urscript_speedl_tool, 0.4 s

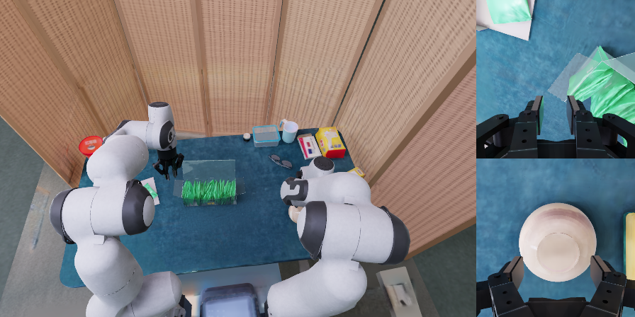R 309 1128 535, 1 100 0, 99 -1 11, 64. L -270 1026 619, 0 95 -31, 81 18 56, 24. Camera 1228, 1 82 57, 100 -2 0

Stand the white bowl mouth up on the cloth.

speedl(in_tool([0.000, 0.000, 0.025, 0.00, 0.00, 0.00]), a=5) # right
rq_move(64) # right
speedl(in_tool([-0.053, 0.019, 0.010, -0.20, -0.01, 0.07]), a=5) # left
rq_move(184) # left
